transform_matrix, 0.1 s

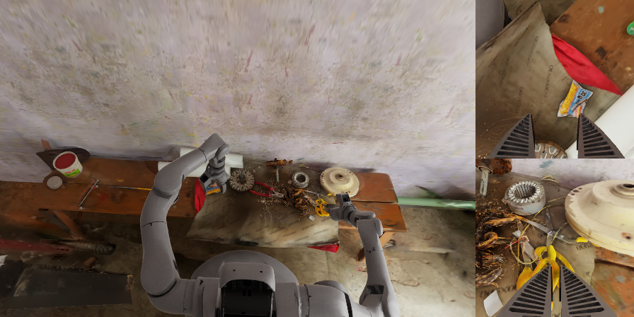R 530 -422 33, 57 19 -80, 27 -96 -3, 11. L 582 148 109, 7 4 -100, 70 71 8, 68. Camera -117 15 1377, 57 3 -82, 4 -100 0
right matrix: 0.774 0.274 0.571 0.530 0.200 -0.961 0.192 -0.422 0.601 -0.034 -0.799 0.033; gripper: 0.011
left matrix: -0.707 0.704 0.073 0.582 0.707 0.706 0.042 0.148 -0.022 0.081 -0.996 0.109; gripper: 0.068

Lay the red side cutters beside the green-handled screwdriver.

right matrix: 0.779 0.275 0.563 0.524 0.197 -0.961 0.196 -0.416 0.595 -0.042 -0.803 0.031; gripper: 0.000
left matrix: -0.459 0.880 0.123 0.584 0.886 0.464 -0.006 0.078 -0.063 0.106 -0.992 0.110; gripper: 0.069
